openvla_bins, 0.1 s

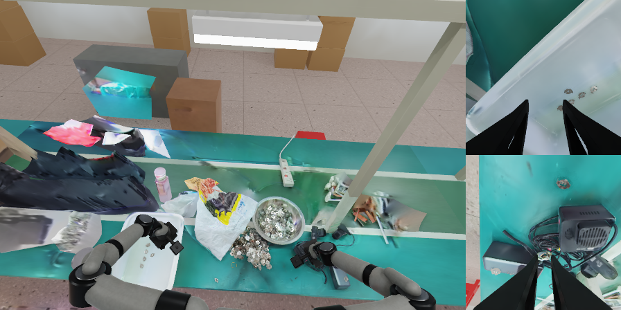R 362 466 1048, 18 64 75, -36 -67 65, 15. L -294 395 1046, -3 71 71, -67 51 -54, 40. Camera 1170, 3 -70 -71

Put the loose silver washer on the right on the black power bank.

133 127 127 128 130 133 27 136 131 125 127 138 138 116
